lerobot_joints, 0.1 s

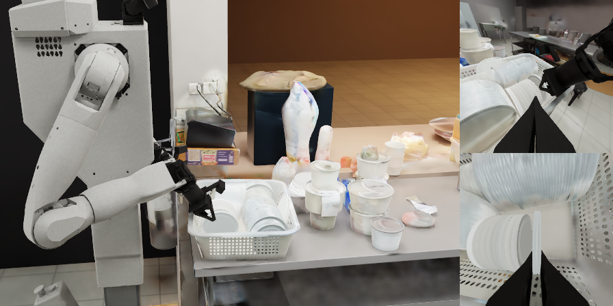R joints 28 -23 25 131 -59 -40 -57, 321 -108 107, 55 8 -83, -11 -98 -16, 11. L joints -23 48 -44 -131 21 5 -11, 267 -5 190, 65 -72 -26, -72 -69 9, 0. Camera 152 -1744 936, 13 93 -34, 99 -14 0
{"right_j1.pos": 28.2, "right_j2.pos": -22.8, "right_j3.pos": 25.0, "right_j4.pos": 130.7, "right_j5.pos": -58.7, "right_j6.pos": -39.9, "right_j7.pos": -57.2, "right_grip.pos": 12, "left_j1.pos": -22.8, "left_j2.pos": 48.0, "left_j3.pos": -44.5, "left_j4.pos": -131.3, "left_j5.pos": 20.6, "left_j6.pos": 4.7, "left_j7.pos": -11.1, "left_grip.pos": 0}

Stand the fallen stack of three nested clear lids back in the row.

{"right_j1.pos": 28.0, "right_j2.pos": -22.9, "right_j3.pos": 25.0, "right_j4.pos": 130.6, "right_j5.pos": -58.5, "right_j6.pos": -40.2, "right_j7.pos": -57.7, "right_grip.pos": 6, "left_j1.pos": -22.8, "left_j2.pos": 48.0, "left_j3.pos": -44.5, "left_j4.pos": -131.3, "left_j5.pos": 20.6, "left_j6.pos": 4.7, "left_j7.pos": -11.1, "left_grip.pos": 0}
